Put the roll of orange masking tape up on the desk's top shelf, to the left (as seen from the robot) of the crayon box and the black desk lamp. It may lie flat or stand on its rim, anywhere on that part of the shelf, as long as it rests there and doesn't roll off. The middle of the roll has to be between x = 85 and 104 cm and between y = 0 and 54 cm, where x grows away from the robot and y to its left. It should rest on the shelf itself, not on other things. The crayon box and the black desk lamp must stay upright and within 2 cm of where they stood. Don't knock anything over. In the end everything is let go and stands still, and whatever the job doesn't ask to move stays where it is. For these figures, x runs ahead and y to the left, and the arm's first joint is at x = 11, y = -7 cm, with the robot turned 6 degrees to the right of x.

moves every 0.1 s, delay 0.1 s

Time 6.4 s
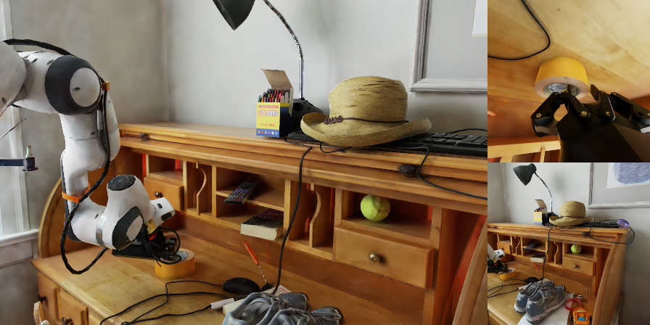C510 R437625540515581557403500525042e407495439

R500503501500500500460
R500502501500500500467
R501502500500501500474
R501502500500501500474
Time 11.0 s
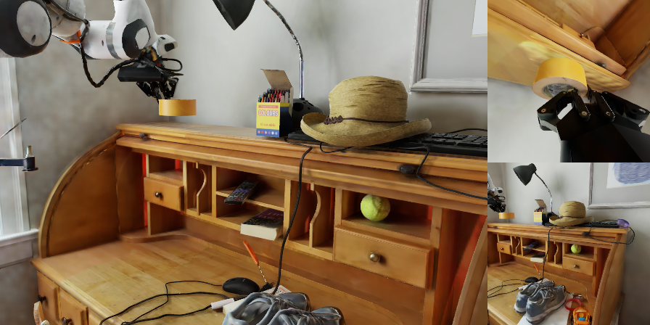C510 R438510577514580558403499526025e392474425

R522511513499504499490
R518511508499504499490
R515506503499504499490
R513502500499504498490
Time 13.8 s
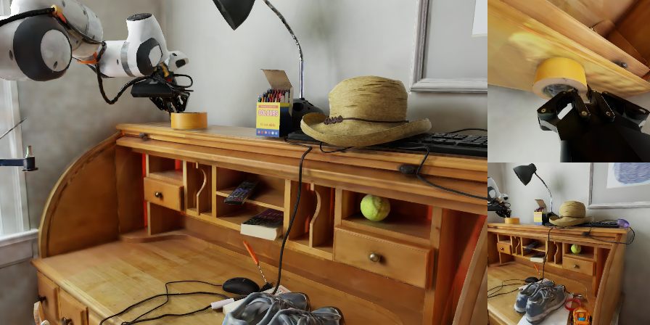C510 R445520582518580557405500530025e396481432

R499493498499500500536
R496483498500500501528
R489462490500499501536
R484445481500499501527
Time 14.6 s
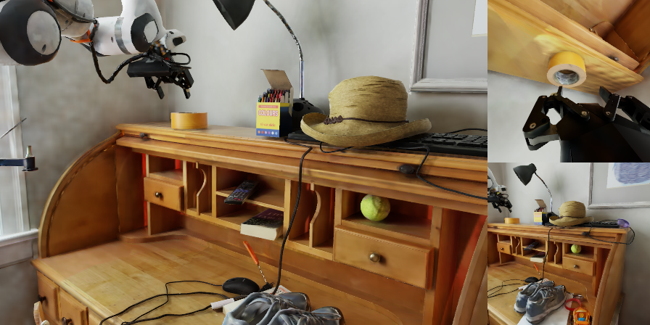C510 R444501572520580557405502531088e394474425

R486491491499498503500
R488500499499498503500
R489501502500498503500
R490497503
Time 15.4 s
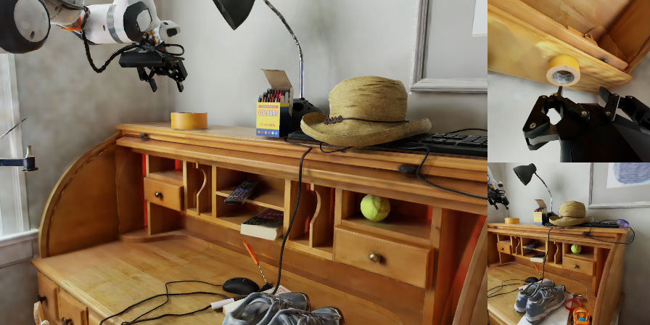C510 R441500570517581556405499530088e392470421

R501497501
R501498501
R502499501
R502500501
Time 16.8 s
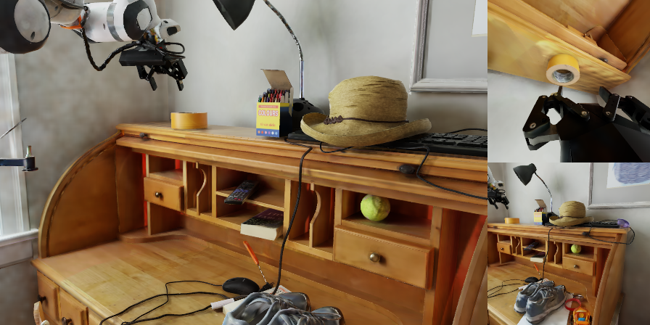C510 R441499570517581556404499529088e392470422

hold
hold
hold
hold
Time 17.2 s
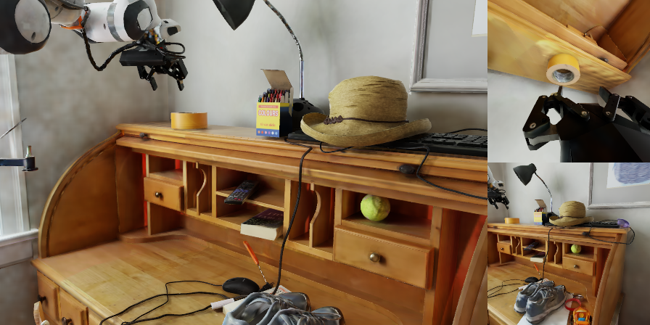C510 R441499570517581557404499529088e393471422

hold
hold
hold
hold
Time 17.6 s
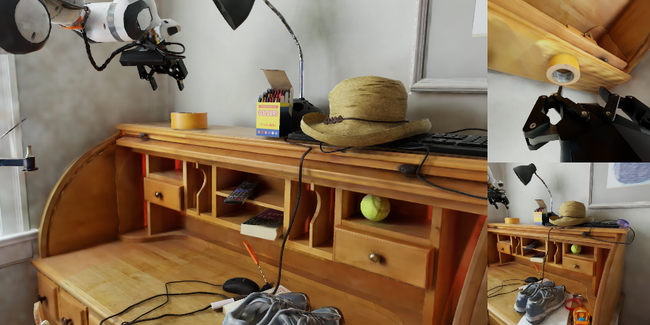C510 R441499570517581557404499529088e393471422

hold
hold
hold
hold
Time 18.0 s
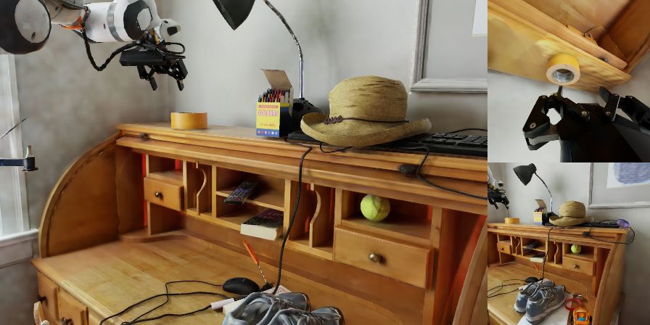C510 R441499570517581557404499529088e392471422

done
